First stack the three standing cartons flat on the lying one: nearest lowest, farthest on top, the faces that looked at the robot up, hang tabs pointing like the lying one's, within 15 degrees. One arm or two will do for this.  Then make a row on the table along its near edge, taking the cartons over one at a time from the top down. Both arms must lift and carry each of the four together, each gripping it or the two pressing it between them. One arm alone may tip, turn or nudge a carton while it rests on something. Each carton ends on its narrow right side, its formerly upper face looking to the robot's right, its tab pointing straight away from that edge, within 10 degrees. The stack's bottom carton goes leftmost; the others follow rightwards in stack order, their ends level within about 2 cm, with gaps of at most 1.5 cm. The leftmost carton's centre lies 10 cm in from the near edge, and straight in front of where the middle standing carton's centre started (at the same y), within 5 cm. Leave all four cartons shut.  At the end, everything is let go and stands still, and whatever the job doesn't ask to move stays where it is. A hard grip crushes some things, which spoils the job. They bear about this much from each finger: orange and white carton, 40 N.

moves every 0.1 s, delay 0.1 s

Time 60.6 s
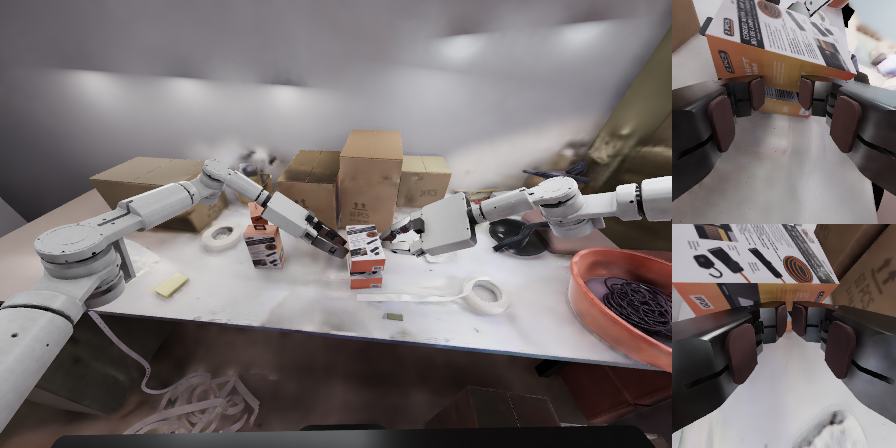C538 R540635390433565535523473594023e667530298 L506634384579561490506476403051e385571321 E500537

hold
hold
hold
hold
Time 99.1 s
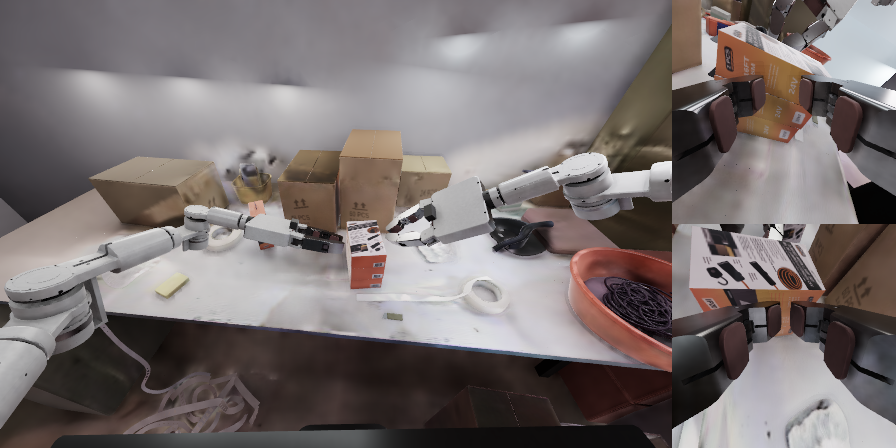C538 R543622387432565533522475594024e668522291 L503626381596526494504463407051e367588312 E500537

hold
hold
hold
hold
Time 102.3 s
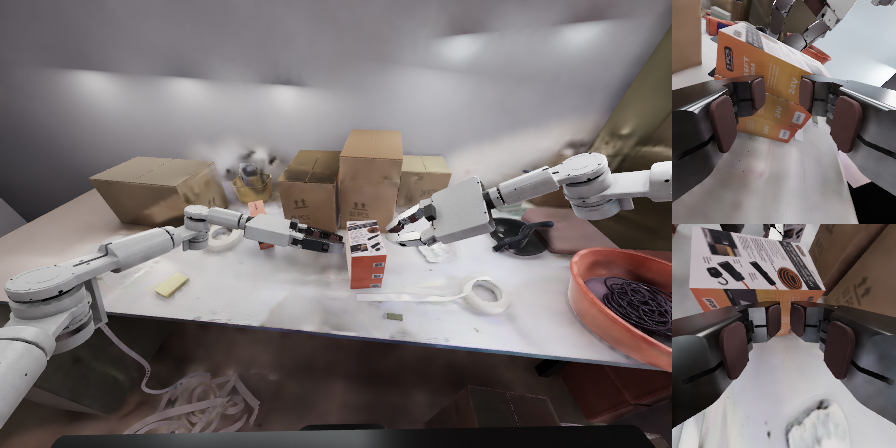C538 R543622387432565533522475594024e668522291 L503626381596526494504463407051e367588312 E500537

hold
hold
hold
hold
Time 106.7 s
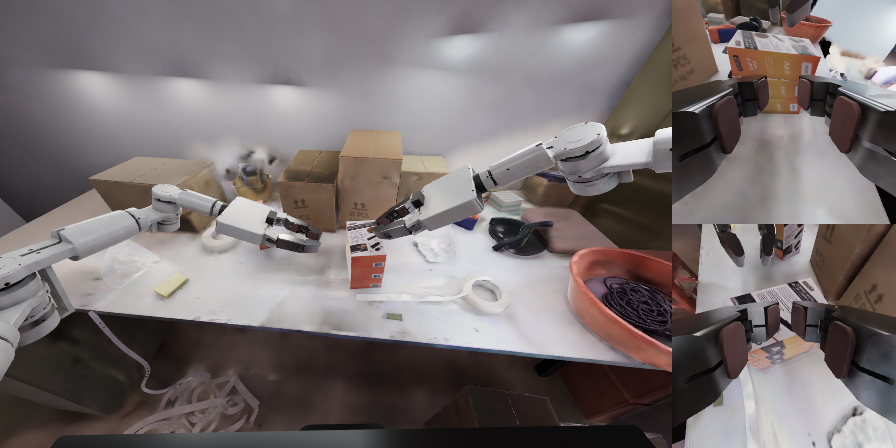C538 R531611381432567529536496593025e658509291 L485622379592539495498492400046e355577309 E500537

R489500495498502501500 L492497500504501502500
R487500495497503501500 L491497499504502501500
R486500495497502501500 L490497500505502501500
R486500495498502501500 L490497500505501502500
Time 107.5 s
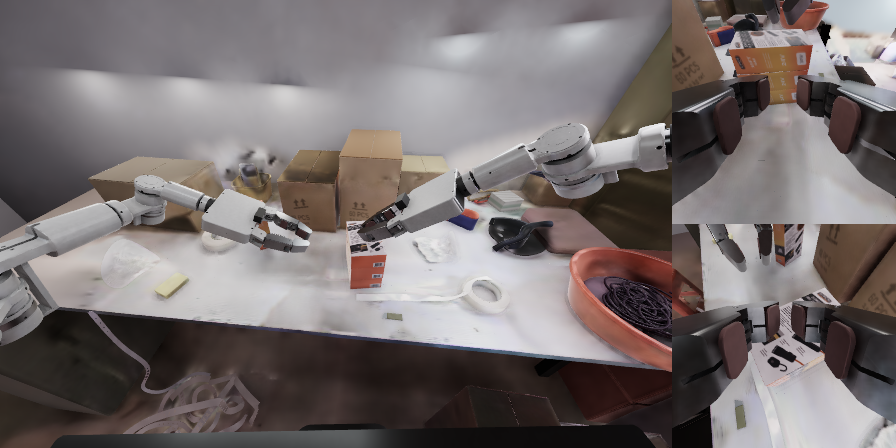C538 R520610377433568530544504590024e651505292 L477619379590544496493505400046e350573306 E500537

R491501496499502501500 L494498500503500501495
R488502496498503501500 L491498499504501502500
R486502494497503501500 L489497499505502502505
R487502495497503501500 L490497500505502501500
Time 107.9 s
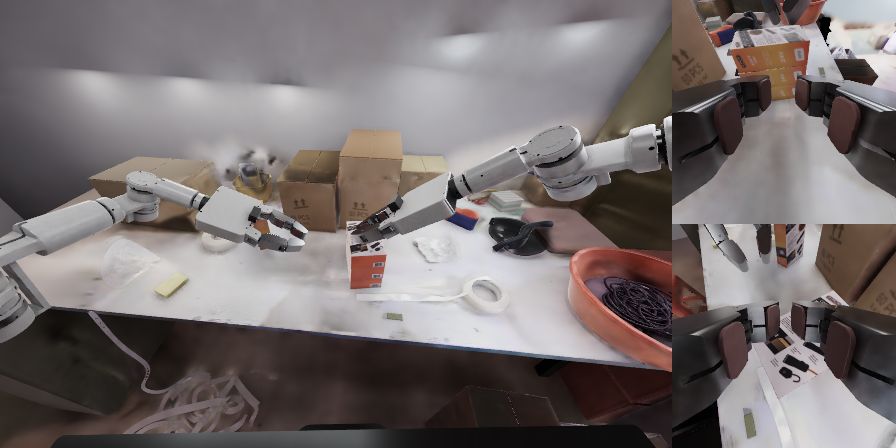C538 R516611375433568531547507588024e648504293 L473619378589546497492511401042e348572305 E500537

R487502495497502501500 L490498500505501501500
R486502495498502501500 L490498499505501502500
R486502495498503501500 L490497499505502502505
R491501496 L493497500503501501500
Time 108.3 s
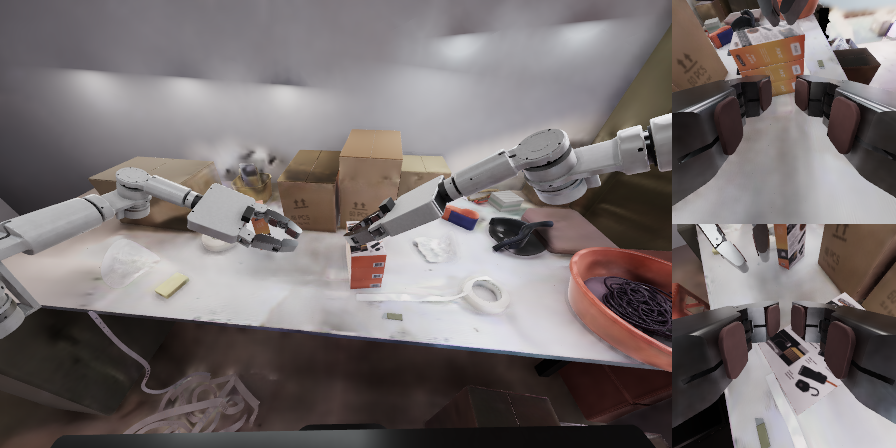C538 R510611374433568531551511585024e644502295 L469618378588548499489518402042e345570303 E500537

R491502496498501500500 L493498500503501501500
R489503496497503501500 L490498499504501502500
R487503495497503501500 L489497499505501502500
R487503495497502501500 L490497500505502501500
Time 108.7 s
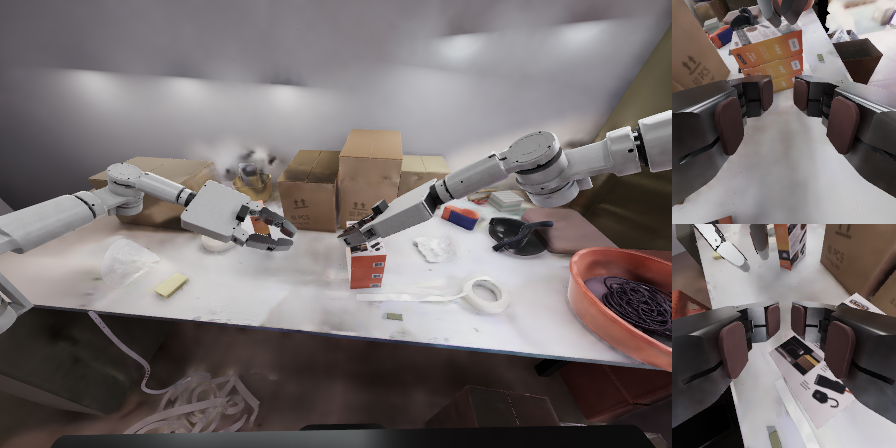C538 R506612372434568531554515583024e641501296 L466617377586550500487523404039e343569301 E500537

R486504495497503501500 L489497500505502501500
R486503495497503501500 L490497499505502502500
R487503494497502501500 L490497500505501502500
R488504495497503501500 L490497499505501502500
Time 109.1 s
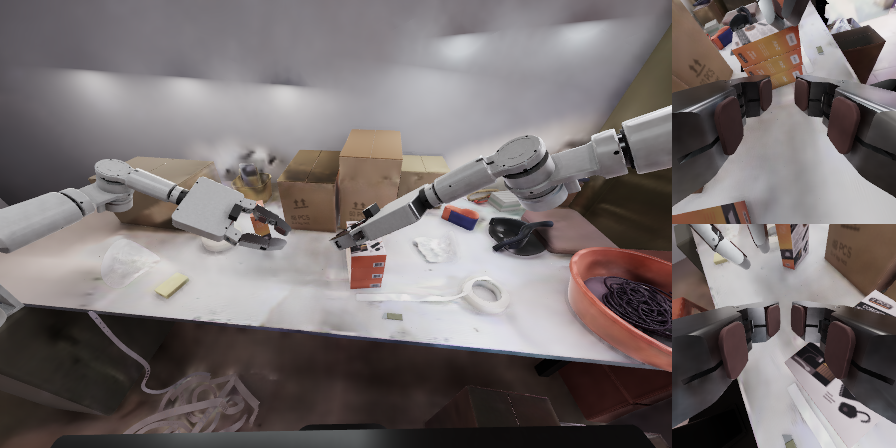C538 R500613370434569531557519580024e636500297 L461616377585552501483529406038e341567299 E500537

R488504495497503502500 L489497499505502502500
R487505494497503502500e494503506 L489496499505502501500
R487505494497503501500 L488497500505502501500
R486505494497502501500 L488497499505502502500
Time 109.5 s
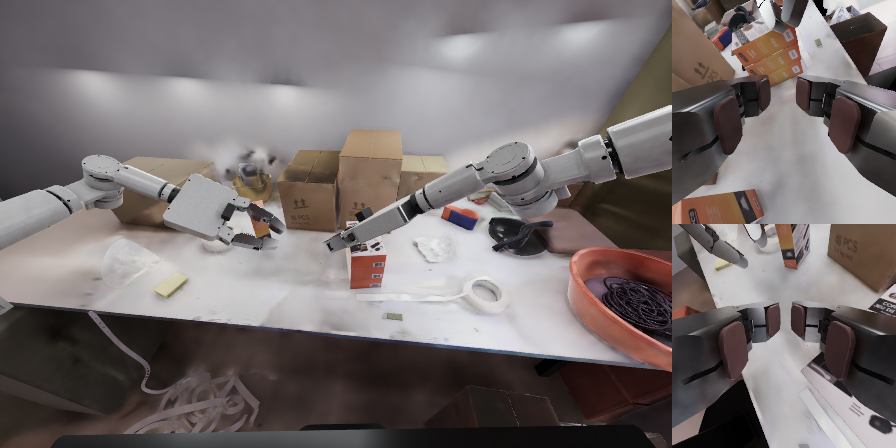C538 R495615368434568531561524576024e633501299 L457615377584554503480536409041e338566297 E500537

R487504494497503501500 L489497499505501502500e493492493
R490503495497503501500 L492497500504501501500
R490505495497502501500 L491497500504502502500
R489506496497503502500 L489497500505502502495
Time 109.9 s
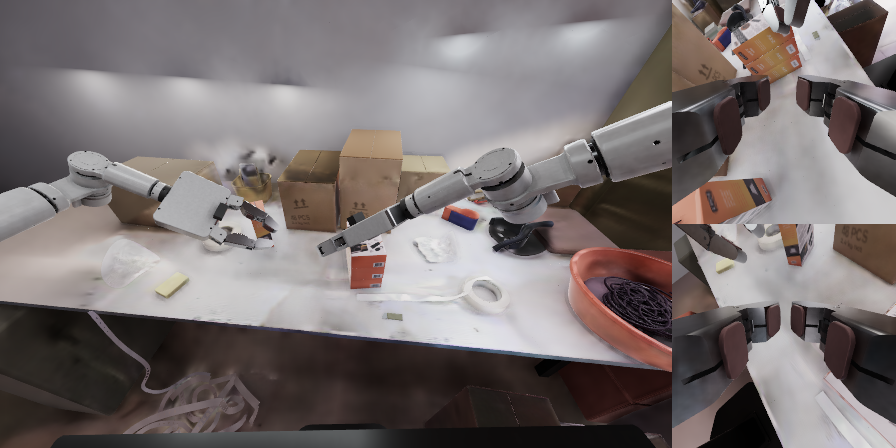C538 R490617366434569530563529572024e628501301 L452613376583556505477542412043e335564294 E500537

R488506494497503502500 L488497500506501502500
R487506493496503502500 L488497499506501502506
R487506494496503501500 L488496499505502502500
R487506494496503501500 L488497499505502502500
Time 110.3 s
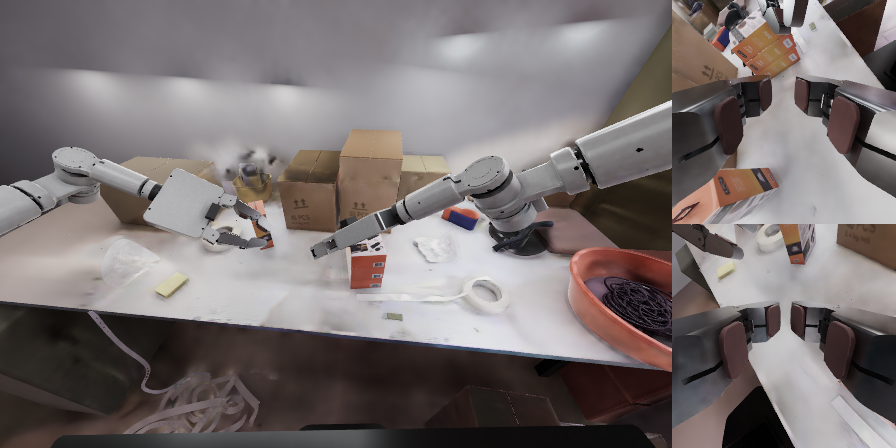C538 R485619364434569530566534567024e626502303 L447612376581558507473548416035e333563291 E500537

R491504496e495505505 L492498500504501501505
R492505496498502502500 L492498500504501501500
R490506496498503502500 L490497499505502502500
R488507495496503502500 L488496499505502502500
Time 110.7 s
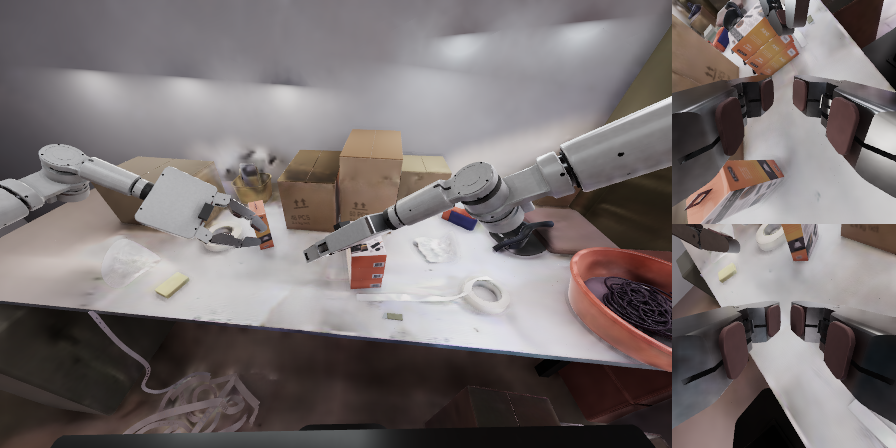C538 R481621363433568530568538563024e622504305 L443612376580560510470552420032e331562289 E500537

R487507494496502502500 L488496500505502502509
R488508494497503502500 L489497500505502502500
R488508494497503502500 L489497499505501502500
R492505496497502501500 L491498499504501501507
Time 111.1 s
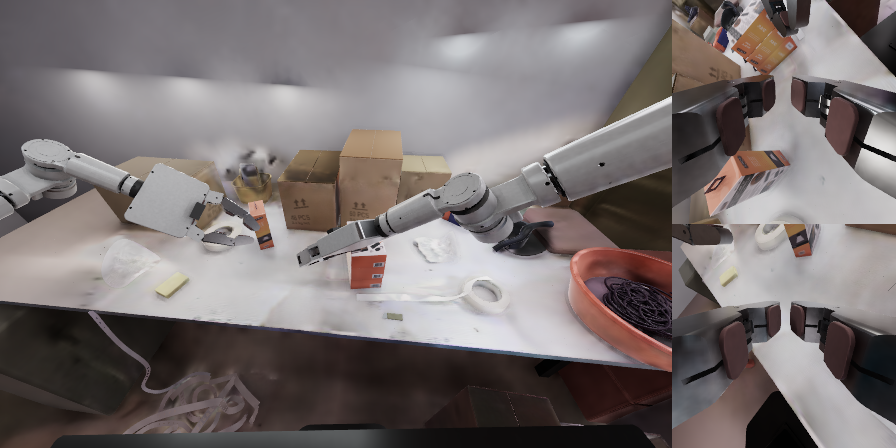C538 R477624361433568530569543558023e620507308 L439610375578561512466557425035e329561287 E500537

R492505496497502501500 L491498500504502501500
R490507496497503502500 L490498500505502502500
R488509494497503502500 L490497500505501502500
R489508494497503502500 L490497499505501501508
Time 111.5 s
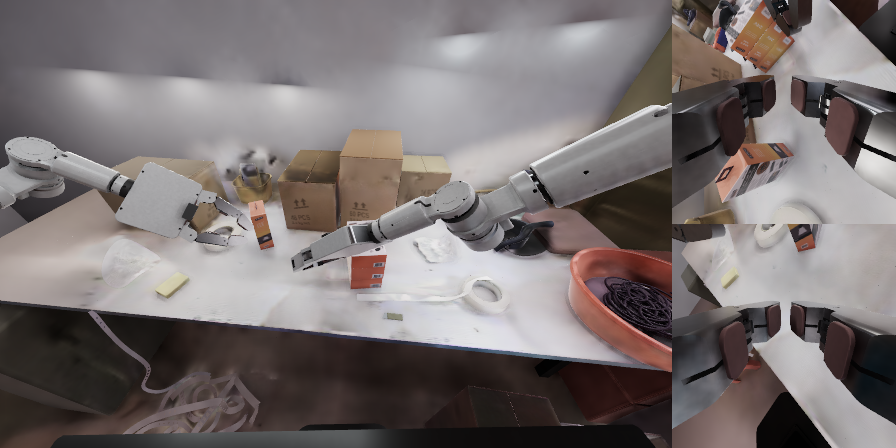C538 R473626359432568530571547553024e617509311 L434609375577562514463561430035e327561284 E500537

R489508494496503502500 L489497499505502502500
R488508494496503502500 L488497499505502502500
R490506496497503501500 L491497500504501501508
R490507495497503501500 L491498499504501501500
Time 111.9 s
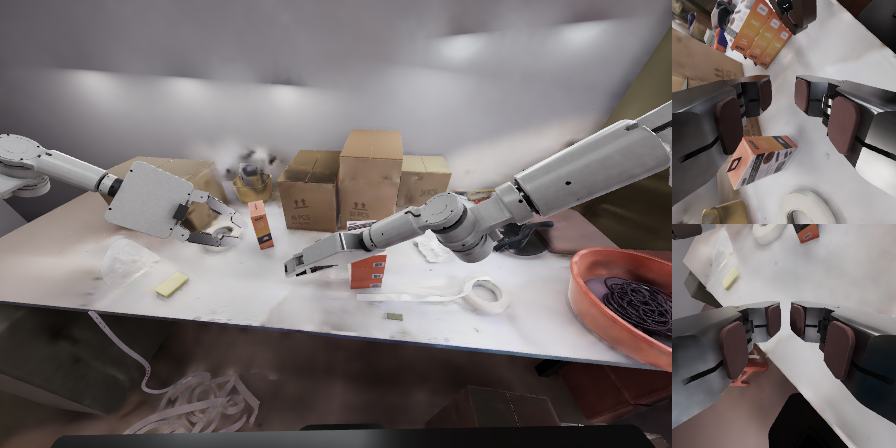C538 R468630356432567529571552547023e614513314 L430608375576563517460565436039e325561281 E500537

R490508495497503502500 L490498499505502502500
R489509494497503502500 L489497500505502502508
R489508494497503502500 L489497500505501502500
R490507494497502502500 L490498499504501502500
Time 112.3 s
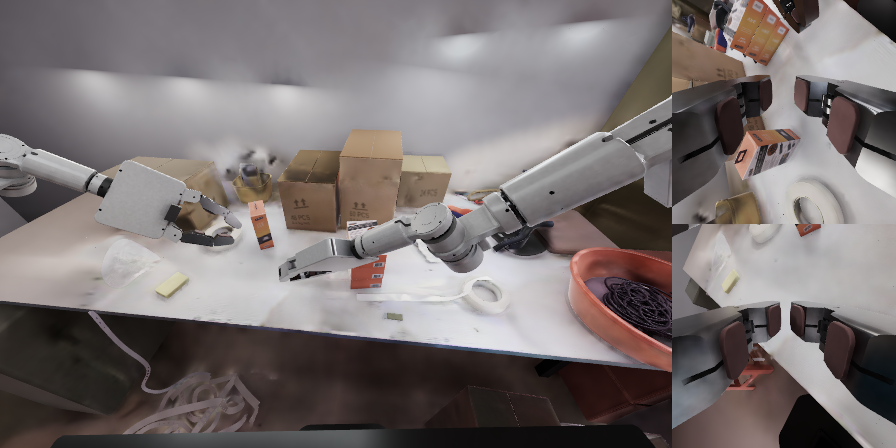C538 R464633355432567530572556541024e610517316 L426607375574564520457568441034e323561278 E500537

R491507496497502502500 L491497499504502502507
R492506497498502501500e491503502 L493497500504501501500
R492505496498502501500e490501501 L493498500503501501500
R493504497498502501500 L493499499503501501500
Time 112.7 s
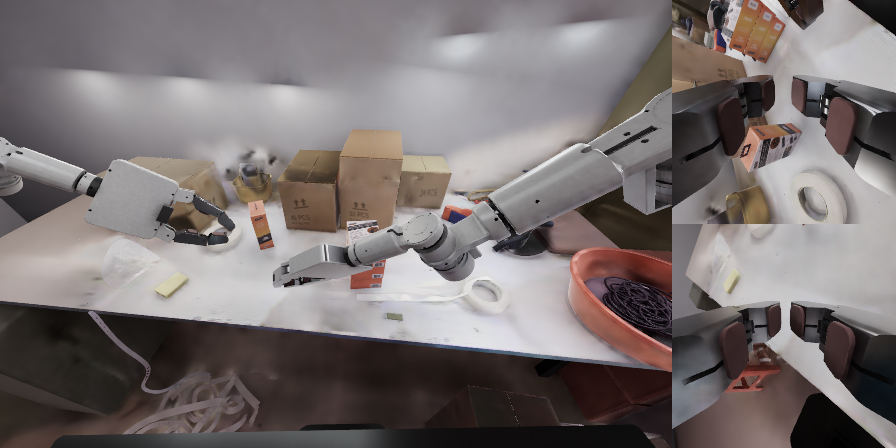C538 R460635352431566529572560535024e608521318 L422606374573565522454571446033e322561275 E500537

R494504497 L494499500503501501500
R495504497499501501500 L494499500503501501500
R495503498498502501500 L495498500
R495503498 L496499499502500501507
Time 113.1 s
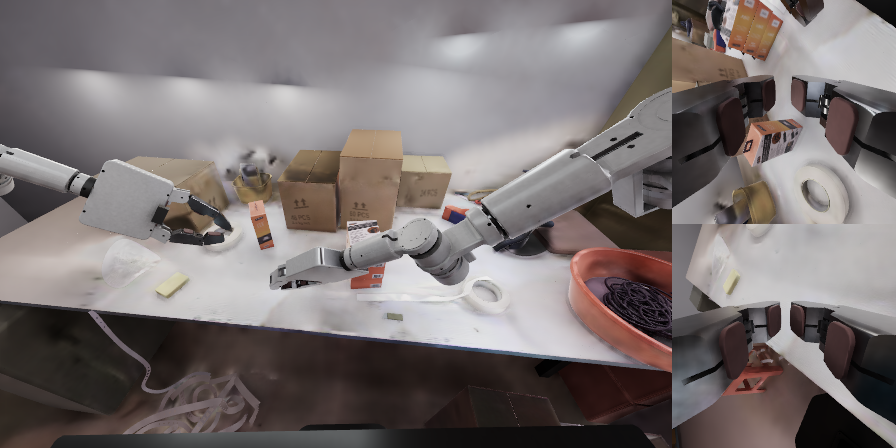C538 R458637351431566529572561532024e606522319 L420606374573565523452572450035e321561274 E500537

R495503497499501501500 L497499500
R496503498 L497499499501501501500
R497502498499501501500e495498499 L496499500502501500506
R497501498e495497498 L497499500
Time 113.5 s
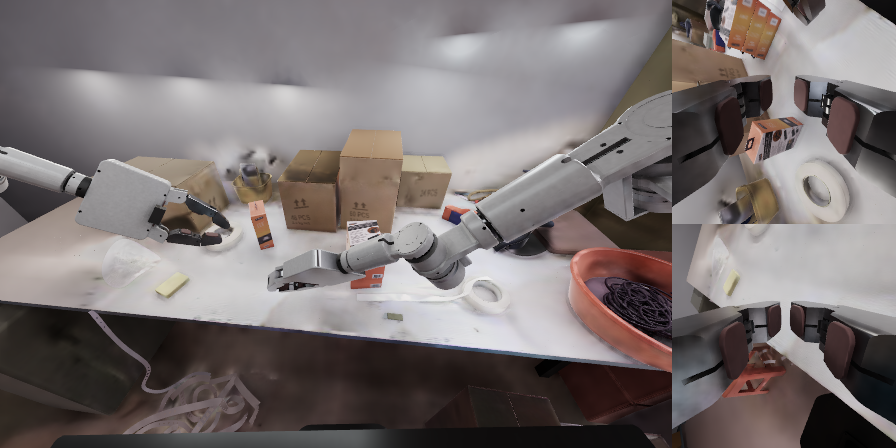C538 R456638350431566529572563529024e604524320 L418605374572565525451573452039e320561272 E500537

R498502500499500500500 L497500500501500501500
R497502499 L497500500501501501505
R498502499 L498499499
R498501499500501500500 L499499499501500500500
